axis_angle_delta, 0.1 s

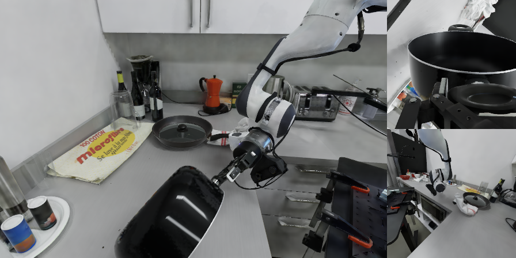R 441 193 146, 9 98 -17, -57 19 80, 84. Camera 273 527 492, 54 -71 -45, -79 -61 1

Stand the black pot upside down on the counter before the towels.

position: -1.9 0.0 -0.4; rotation: -0.37 -0.63 0.69 20.7; gripper: 4.4
